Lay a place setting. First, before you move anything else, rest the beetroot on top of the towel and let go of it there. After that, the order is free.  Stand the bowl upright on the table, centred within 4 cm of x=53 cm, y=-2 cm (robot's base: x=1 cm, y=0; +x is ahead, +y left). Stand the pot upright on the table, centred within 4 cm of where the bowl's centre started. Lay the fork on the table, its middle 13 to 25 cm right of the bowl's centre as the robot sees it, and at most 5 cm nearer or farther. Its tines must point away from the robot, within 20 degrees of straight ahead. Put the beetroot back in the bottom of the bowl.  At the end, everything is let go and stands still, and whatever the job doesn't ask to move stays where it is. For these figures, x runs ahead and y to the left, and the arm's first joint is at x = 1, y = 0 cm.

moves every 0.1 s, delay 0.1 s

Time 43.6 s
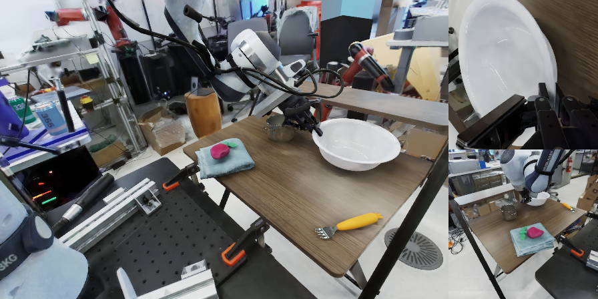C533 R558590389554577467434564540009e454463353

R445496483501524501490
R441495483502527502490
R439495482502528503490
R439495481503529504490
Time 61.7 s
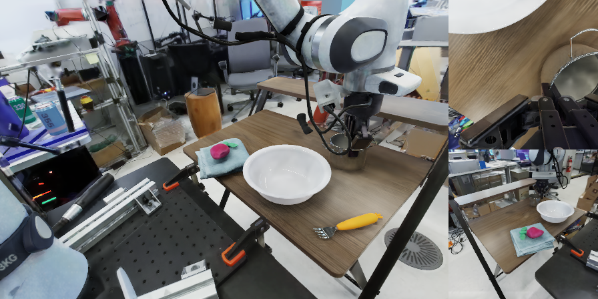C533 R571594367500600499523501597003e479464330

R505503504
R505503503
R504502503
R502501502
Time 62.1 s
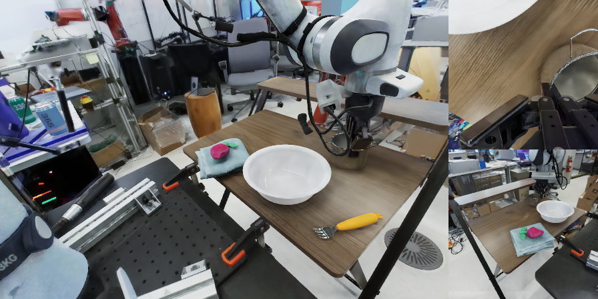C533 R572595368499600500526500597003e479465330

hold
hold
hold
R499499499
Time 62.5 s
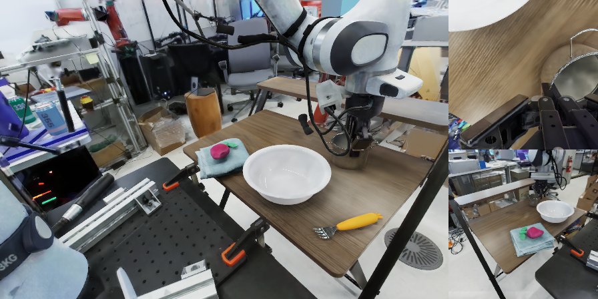C533 R573595368500600500525500597003e479466331

R499499499
R498499499
R498499499
R498499499
R498499499
R498499499500499500529
R498499499500499500529
R498499499500500500527
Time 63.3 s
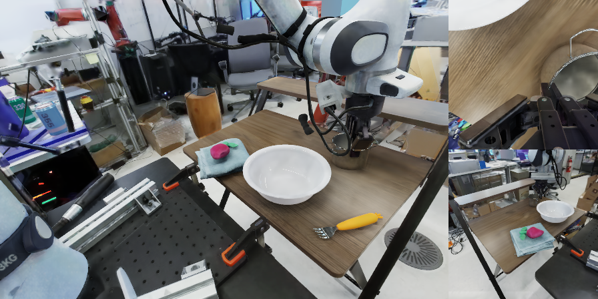C533 R573595368500600500525500597009e479466331

R498499499500500500518
R498499499500500500509
R498499499
R498499499
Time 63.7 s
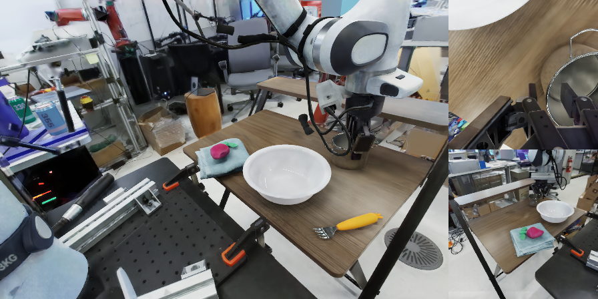C533 R573595368500600500525500597032e479466331

R498499499
R498499499
R498499499
R498499499
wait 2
R499490500
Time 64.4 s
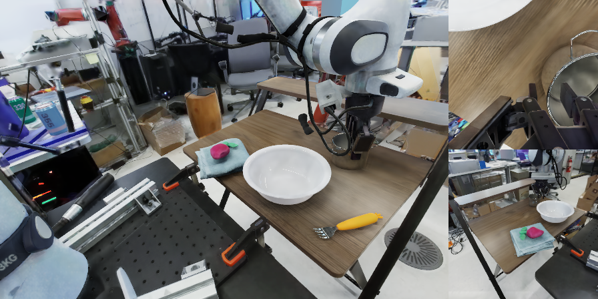C533 R573595368500600500525500597031e479466331

R500480500
R498474494
R495471487
R489476472499494501505
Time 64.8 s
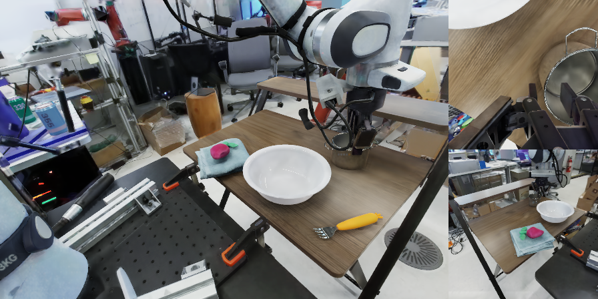C533 R573590368501600501525499597031e478463330

R484482461498490501505
R484488461499489501500
R484492457499487501505
R486495456499484499505
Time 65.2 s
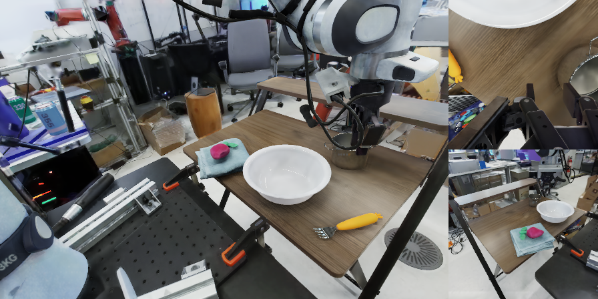C533 R569585359499600500517500599037e475455326

R486496454499483499500
R486498453500482498505
R486498454500481498505
R486498456500481498500
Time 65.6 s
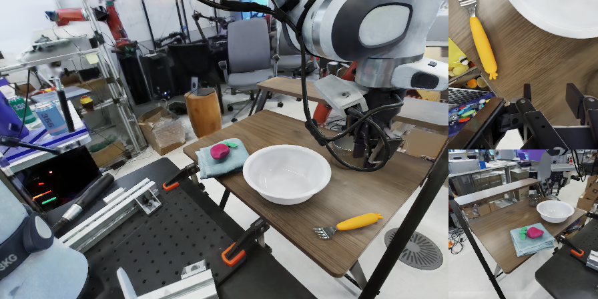C533 R565584344498600500501500600045e473449320

R490498470500486498500
R492499475500489498500
R495501479500490498500
R496502480500491498500
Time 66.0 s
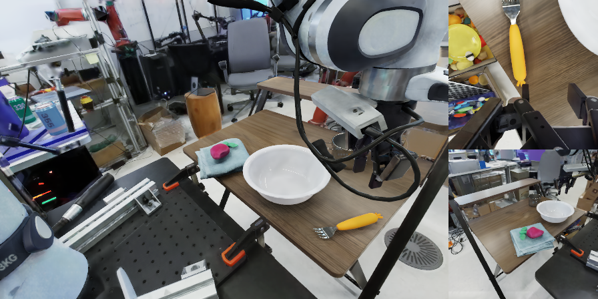C533 R560585333498600500487500599047e472445315

R499502481500493498500
R500502484500494498500
R503500490500495497500
R504501494500497497505
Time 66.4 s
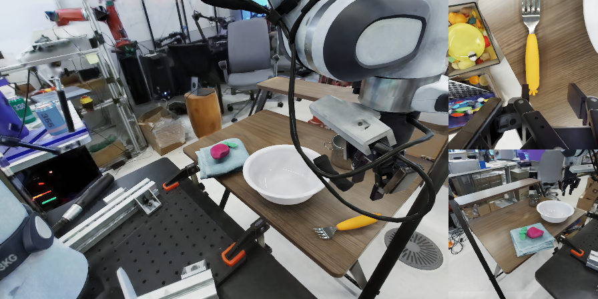C533 R558586328498600500481500598047e471444313

R505503495500498497505
R505505495
R506506494
R507506494
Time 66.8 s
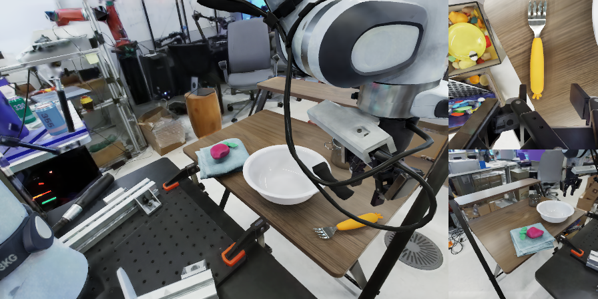C533 R556587326498600500480500598051e471444312

R508506496
R508504498
R509503500
R510503500
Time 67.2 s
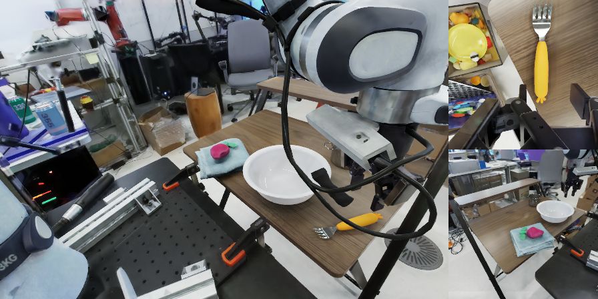C533 R556588324498600500480500598051e471444311

R510502501
R510502500
R509503500
R507503499
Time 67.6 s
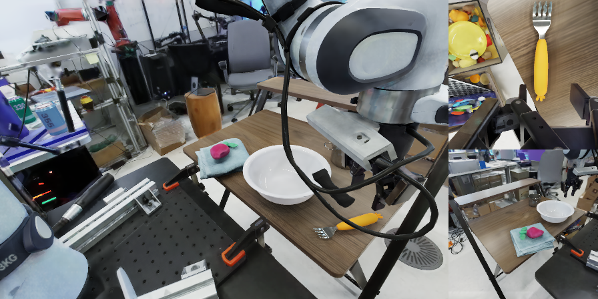C533 R557588324500600500479500598051e472444311

R506503500
R505503501
R504502502
R503502502
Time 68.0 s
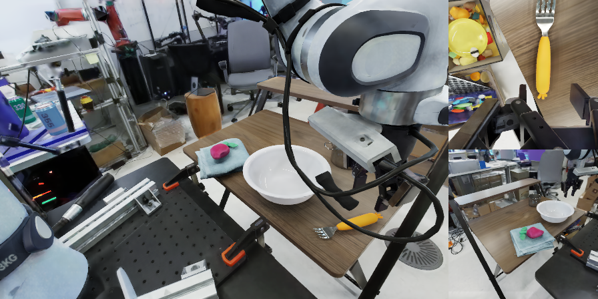C533 R558588324500600500479500598051e472444310

R502501501
hold
hold
hold
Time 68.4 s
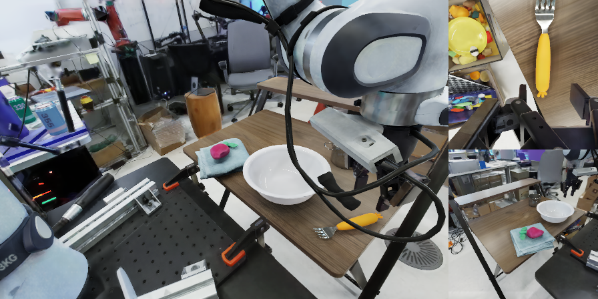C533 R558589324501600500479500598051e473445310

hold
hold
R499509500
R498520500
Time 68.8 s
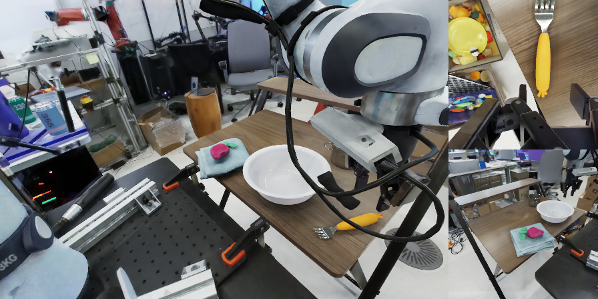C533 R558589324501600500479500598051e473445311

R498534500
R500545501
R501539501
R503533501
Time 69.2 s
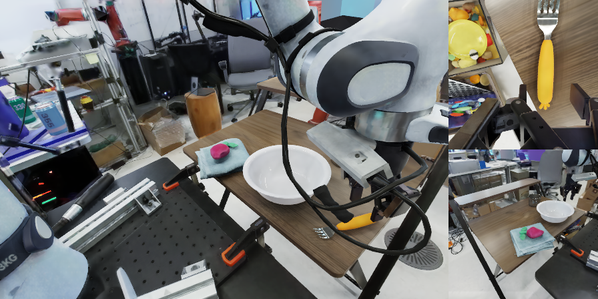C533 R557597324500600499479501598051e476449312

R505525502
R505516502501501500495
R505510502502501500495
R504505502502501499490
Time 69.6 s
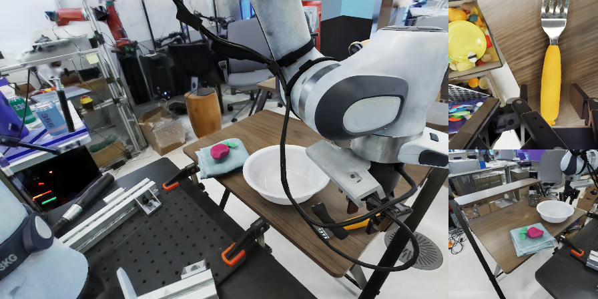C533 R557605324499600498479501598048e480454313

R503503502502501499494
R502502501502501499489
R502501502502501499494
R502501502501501500460
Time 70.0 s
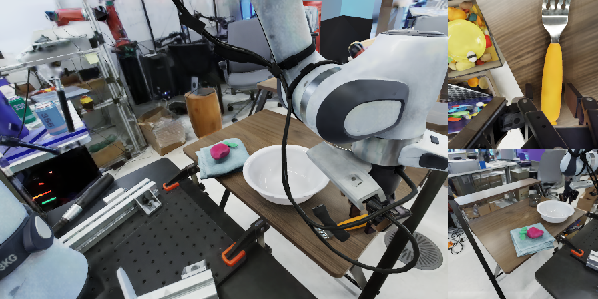C533 R557606324500600499479501598037e481455313

R501501502501501500465
R501501501501501500466
R500501501501501500475
R500501501501500500479
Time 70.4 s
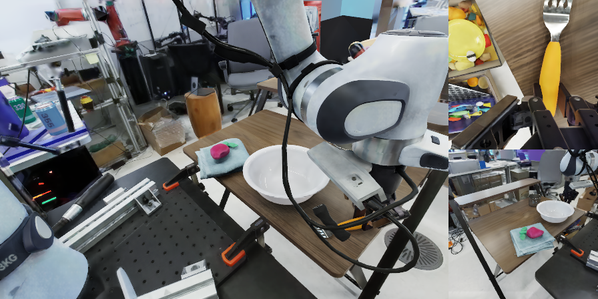C533 R558606324500600499479501598021e481455313

R500501501501499500479
R500501501501499500479
hold
hold
